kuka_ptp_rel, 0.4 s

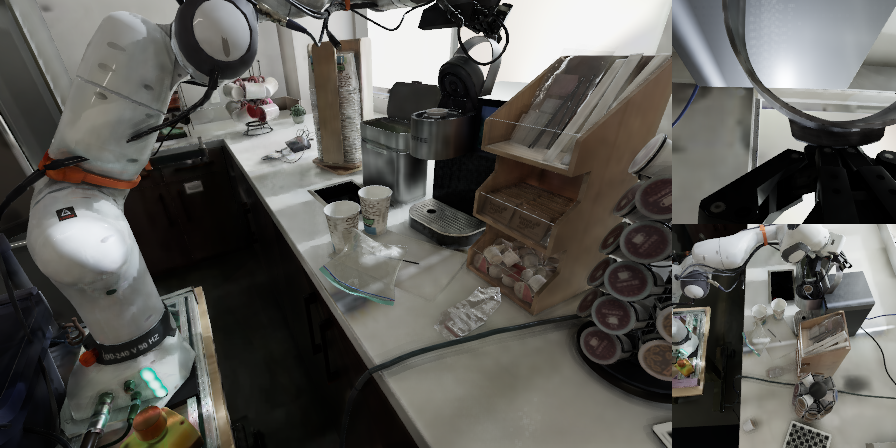R joints 13 35 -14 -55 9 136 -3, 888 67 434, 73 4 -68, -5 100 0, 0. Camera 169 -551 464, 35 80 -49, 89 -44 -9

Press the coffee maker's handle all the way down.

PTP_REL {A1 0.82, A2 -3.17, A3 -0.40, A4 -3.04, A5 -0.72, A6 -3.55, A7 0.12}
